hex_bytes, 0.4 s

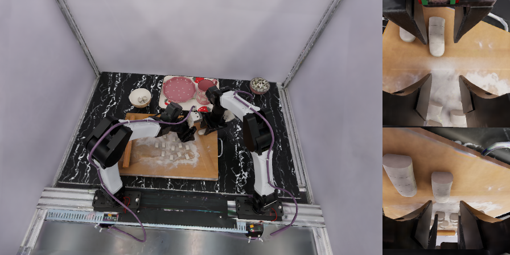R 91 879 507, -12 99 -8, 35 -3 -94, 44. L 25 873 477, 76 62 19, 30 -8 -95, 44. Camera 934, 2 86 51, 100 -2 0

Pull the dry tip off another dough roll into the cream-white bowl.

8047FA7FF8008008007E680B80F8948337F07DC7E4
